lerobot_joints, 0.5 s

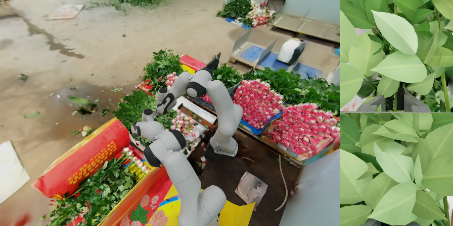R joints -6 37 -2 -120 8 166 30, 590 -362 108, 14 0 -99, 1 -100 0, 4. L joints -25 52 -11 -90 24 147 -7, 586 -122 107, 15 0 -99, 1 -100 0, 4. Camera 96 419 1251, 28 -55 -79, -89 -45 0
{"right_j1.pos": -5.6, "right_j2.pos": 37.3, "right_j3.pos": -1.6, "right_j4.pos": -120.3, "right_j5.pos": 8.4, "right_j6.pos": 165.5, "right_j7.pos": 29.8, "right_grip.pos": 5, "left_j1.pos": -25.4, "left_j2.pos": 52.4, "left_j3.pos": -10.6, "left_j4.pos": -90.0, "left_j5.pos": 24.0, "left_j6.pos": 146.8, "left_j7.pos": -6.5, "left_grip.pos": 5}

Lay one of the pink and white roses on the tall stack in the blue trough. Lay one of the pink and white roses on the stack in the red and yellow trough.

{"right_j1.pos": -3.8, "right_j2.pos": 24.3, "right_j3.pos": -3.8, "right_j4.pos": -123.6, "right_j5.pos": 6.7, "right_j6.pos": 155.9, "right_j7.pos": 31.6, "right_grip.pos": 3, "left_j1.pos": -23.3, "left_j2.pos": 42.0, "left_j3.pos": -13.5, "left_j4.pos": -93.8, "left_j5.pos": 21.5, "left_j6.pos": 140.0, "left_j7.pos": -4.3, "left_grip.pos": 4}
